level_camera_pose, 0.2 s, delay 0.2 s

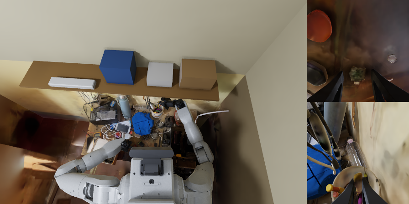R 35 1226 611, -79 52 32, 38 0 93, 10. L -274 1463 265, -1 100 -1, -38 -1 -93, 38. Camera 1477, -2 89 45, 100 2 0
R509807403421552532538500593010 L431866316499600499462499407038

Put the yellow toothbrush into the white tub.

R508820403421552533538500592000 L432868316499600499462499407039
